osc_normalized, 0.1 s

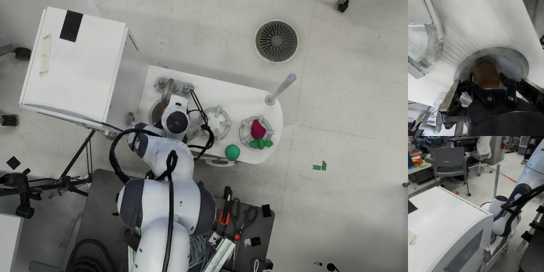R 577 175 -26, 13 20 -97, -73 68 4, 76. Camera 434 -4 1351, 8 2 -100, 28 -96 0

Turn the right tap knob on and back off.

[-0.006, -0.012, 0.052, 0.000, 0.000, 0.000, -0.75]
